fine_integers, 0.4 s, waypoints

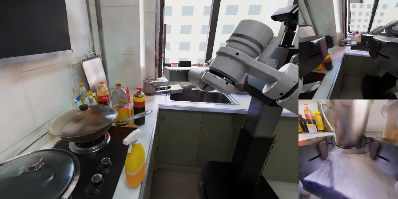R 703 -610 244, 98 20 -7, 20 -98 -1, 101. L 559 135 620, 9 -99 -14, -100 -9 -1, 101. Camera 636 881 767, 8 -92 -38, -100 -9 0
70294,-61003,24400,-21801,-2123,-20396,10100,55878,13542,62023,13793,-12638,12093,10147

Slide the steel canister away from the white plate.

70799,-59105,24437,-21158,-3292,-19801,10100,55679,13247,61382,13750,-12633,12137,10144
